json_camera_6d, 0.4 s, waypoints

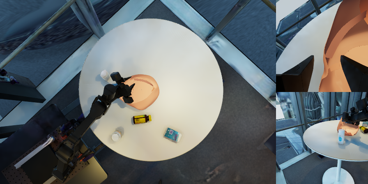R -37 -60 1069, 68 -54 49, 42 84 34, 41. Camera 1185, -1 -12 -99
{"arm": {"position": [-0.037, -0.060, 1.069], "rotation": [0.595, 0.029, -0.803, 0.422, 0.839, 0.343], "gripper": 0.041}}

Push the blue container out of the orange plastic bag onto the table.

{"arm": {"position": [-0.066, -0.022, 1.011], "rotation": [0.597, 0.023, -0.802, 0.423, 0.840, 0.339], "gripper": 0.042}}
